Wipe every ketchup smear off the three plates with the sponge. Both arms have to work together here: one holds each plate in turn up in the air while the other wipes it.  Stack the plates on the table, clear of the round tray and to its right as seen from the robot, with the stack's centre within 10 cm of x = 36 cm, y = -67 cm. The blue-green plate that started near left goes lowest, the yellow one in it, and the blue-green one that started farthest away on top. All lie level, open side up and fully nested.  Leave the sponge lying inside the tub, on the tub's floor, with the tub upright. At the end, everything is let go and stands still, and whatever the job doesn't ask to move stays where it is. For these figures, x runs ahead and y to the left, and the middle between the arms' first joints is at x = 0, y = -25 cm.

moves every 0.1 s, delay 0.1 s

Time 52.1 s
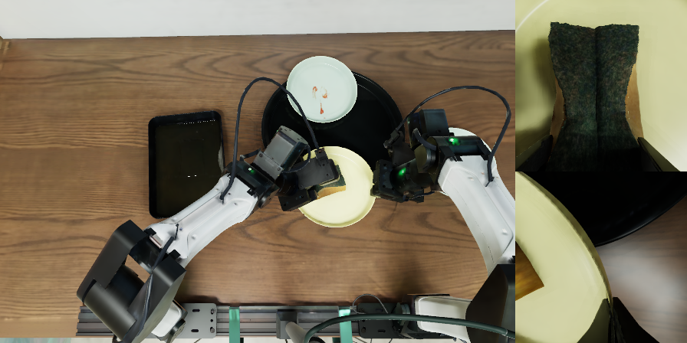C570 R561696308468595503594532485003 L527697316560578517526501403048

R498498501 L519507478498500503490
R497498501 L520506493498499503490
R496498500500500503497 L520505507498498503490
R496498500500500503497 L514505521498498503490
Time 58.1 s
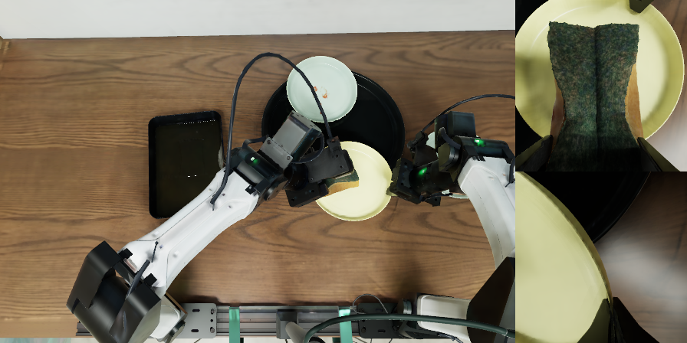C570 R571697308467594507589533470003 L530680313560579514524499403048

R538497504503513500497
R536497505503512500497
R536497506502512501497
R539497508502514501497
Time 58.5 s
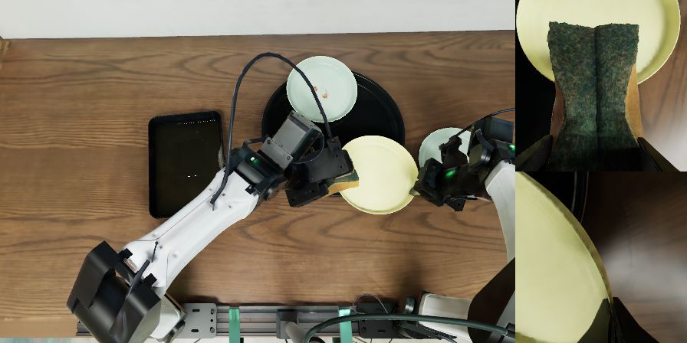C570 R582697308469594513584533457003 L530680313560579514524499403048

R537496510503513501497
R539493513504513500497
R542492515505514500497
R540492515505513500497
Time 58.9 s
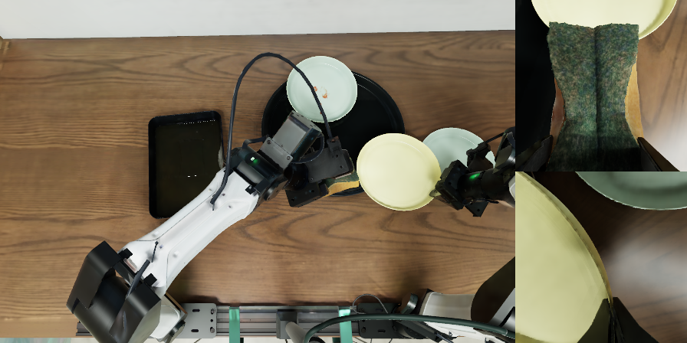C570 R595698307471594517574533442003 L530680313560579514524499403048

R542493515505514500497
R544492515505515499497
R542493515504515499497
R543493514504516500497
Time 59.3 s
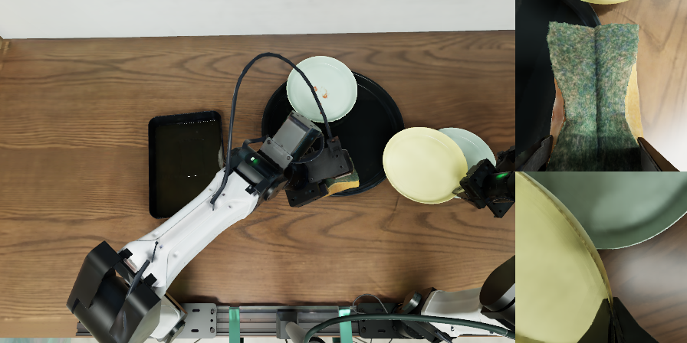C570 R606698308474594521566533432003 L530680313560579514524499403048

R546494514504517500497
R543495513504516499497
R537503513504513499497
R531510512504510499497
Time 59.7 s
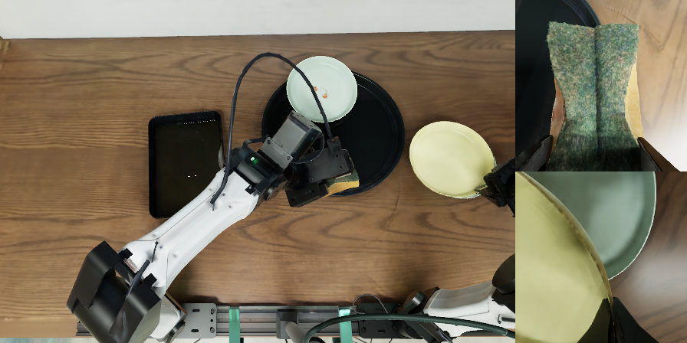C570 R618698309478594525553533422003 L530680313560579514524499403048

R528514510503508500497
R524512509503507500497
R518505509503505500497
R513504509503503500497
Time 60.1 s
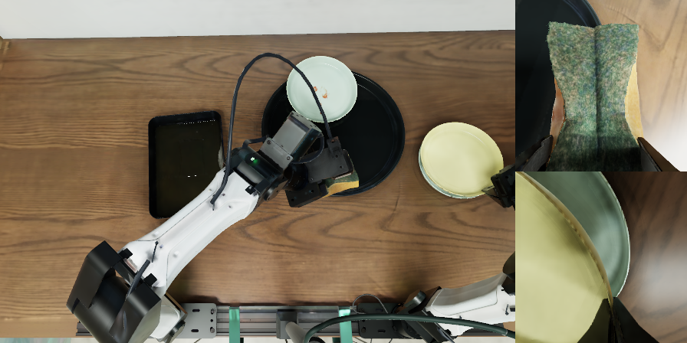C570 R625704310480594528546534418003 L530680313560579514524499403048

R510505509503502500497
R509507509503502499497
R507507507503502500497
R505509504
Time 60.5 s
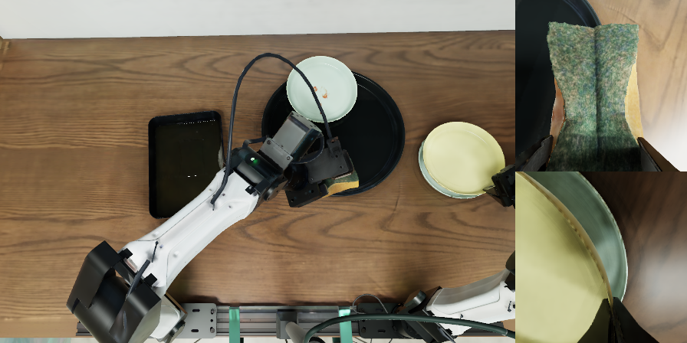C570 R627706312482594529546534418003 L530680313560579514524499403048

R502512502
R501513501
R501511501
R501507501
